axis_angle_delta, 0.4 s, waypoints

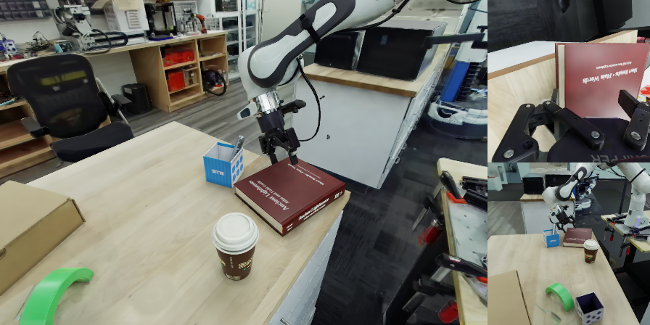R 567 13 45, -47 21 -86, -78 35 52, 88. Camera 377 606 472, 41 -72 -56, -88 -48 -2

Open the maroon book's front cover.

position: -1.9 1.3 -0.3; rotation: -0.06 -0.94 0.34 0.8; gripper: 8.8
